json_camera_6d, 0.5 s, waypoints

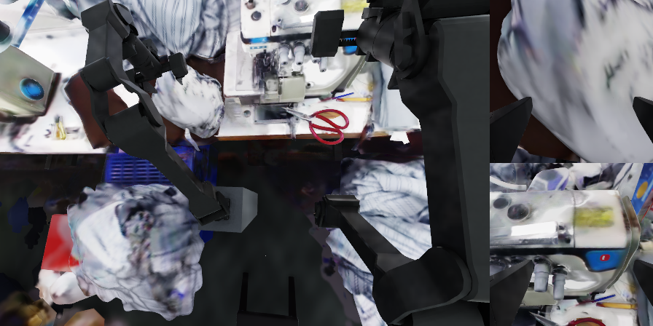R 209 -252 357, 9 -64 76, 99 0 -11, 86. L -250 -249 626, 12 15 98, 96 -28 -8, 86. Camera 615, -13 -18 -97
{"right": {"position": [0.209, -0.252, 0.357], "rotation": [-0.070, -0.765, -0.640, 0.994, 0.004, -0.114], "gripper": 0.086}, "left": {"position": [-0.250, -0.249, 0.626], "rotation": [-0.262, -0.949, 0.174, 0.957, -0.278, -0.078], "gripper": 0.086}}

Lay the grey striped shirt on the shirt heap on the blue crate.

{"right": {"position": [0.209, -0.252, 0.357], "rotation": [-0.070, -0.765, -0.640, 0.994, 0.004, -0.113], "gripper": 0.086}, "left": {"position": [-0.262, -0.239, 0.645], "rotation": [-0.280, -0.930, 0.240, 0.949, -0.306, -0.080], "gripper": 0.086}}
